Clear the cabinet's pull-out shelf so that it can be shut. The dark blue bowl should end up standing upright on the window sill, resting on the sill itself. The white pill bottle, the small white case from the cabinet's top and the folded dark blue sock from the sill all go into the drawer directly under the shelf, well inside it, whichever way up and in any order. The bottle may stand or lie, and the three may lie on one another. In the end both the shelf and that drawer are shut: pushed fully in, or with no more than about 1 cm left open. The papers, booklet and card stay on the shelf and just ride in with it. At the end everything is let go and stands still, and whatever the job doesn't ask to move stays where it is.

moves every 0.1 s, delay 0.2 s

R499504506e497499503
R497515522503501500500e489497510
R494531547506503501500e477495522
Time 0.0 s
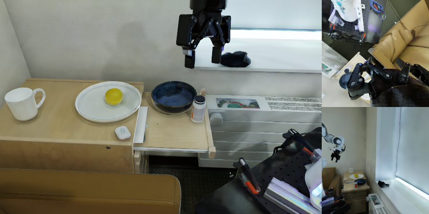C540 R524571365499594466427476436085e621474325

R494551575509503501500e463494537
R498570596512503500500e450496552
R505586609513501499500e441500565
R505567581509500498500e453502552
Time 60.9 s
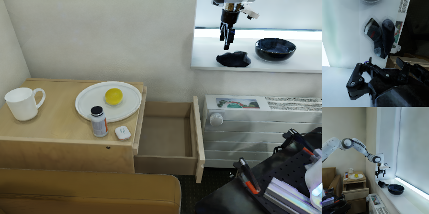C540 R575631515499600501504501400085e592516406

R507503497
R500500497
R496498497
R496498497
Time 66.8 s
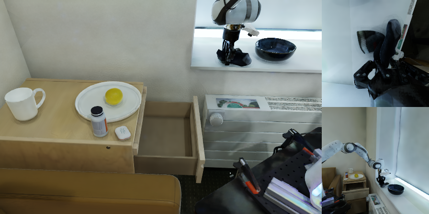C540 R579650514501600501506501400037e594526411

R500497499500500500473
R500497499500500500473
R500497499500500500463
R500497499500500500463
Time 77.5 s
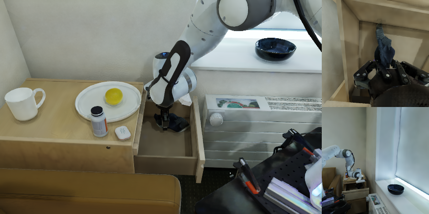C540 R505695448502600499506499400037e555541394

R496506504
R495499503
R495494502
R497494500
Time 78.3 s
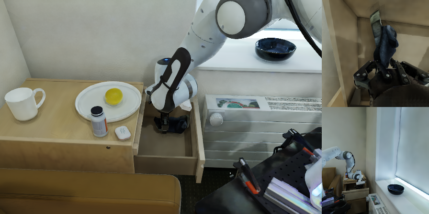C540 R504700449499600500504500400037e555546395

R503497498
R503497497
R503497497
R504498497
R503498497
R502499498
hold
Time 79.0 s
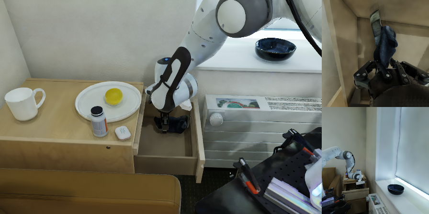C540 R505699449499600500504500400037e555545395

hold
hold
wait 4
R500500501500500500540
R500500501500500500540
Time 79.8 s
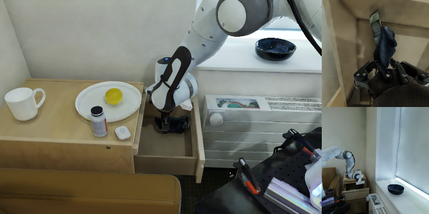C540 R505699448500600500505500400037e555545395

R500500501500500500540
R500500501500500500540
R500500501500500500531
R500500501500500500522
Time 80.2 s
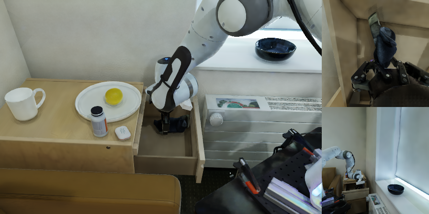C540 R505699448500600500505500400063e555545395

R500500501500500500513
hold
hold
hold
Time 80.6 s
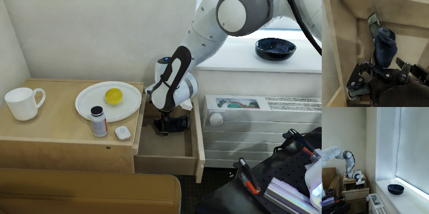C540 R505699448500600500505500400085e555544395

hold
R500485501
R500469501
R500446500
R502429498
R505418495500502499500
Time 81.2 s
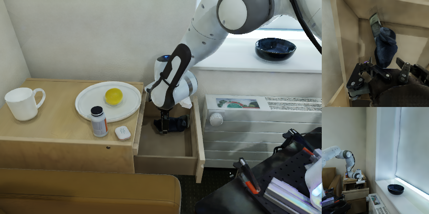C540 R504694450499600500505500400085e556539395

R507414492500504499500
R509414489500509499500
R510416488500515499500
R508418486500521499500
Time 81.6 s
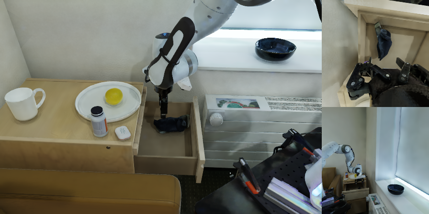C540 R503670452499600500504500400085e560523391

R505419485499524499500
R493425478499527499500
R483430472500529500500
R473448467500527500500
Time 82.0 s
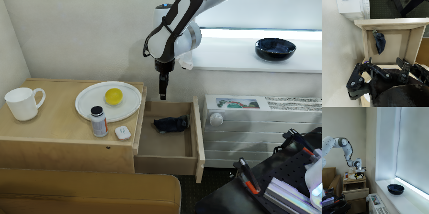C540 R504646451501600500485500401085e564507383

R468464464500524501500
R466477464500523501500
R477489474500517500500
R475495476500516500500
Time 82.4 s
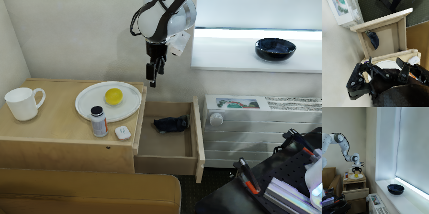C540 R495631442500600500464500407085e565499374

R472497476500516500500
R465496473500518501500
R468497479500515501500
R464498478500514501500
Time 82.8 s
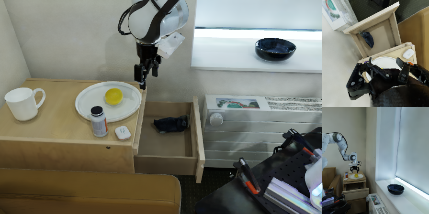C540 R488629434501600500452501412085e563498370

R462499478500515501500
R458501476500517501500
R464503481500514500500
R462505480500514500500
